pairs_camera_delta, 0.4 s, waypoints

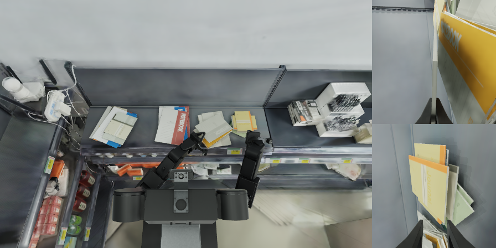R 377 55 1312, -3 -44 90, -2 90 44, 26. L 104 58 1296, 69 -51 51, -15 60 79, 3. Camera 1238, 3 -50 -87

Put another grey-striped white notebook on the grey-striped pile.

R: position x=+0 y=+0 z=+0 rotation rx=-0.1 ry=+0.0 rz=+0.0 grip=+1 | L: position x=+2 y=+3 z=+1 rotation rx=+0.0 ry=-0.1 rz=+0.2 grip=-3
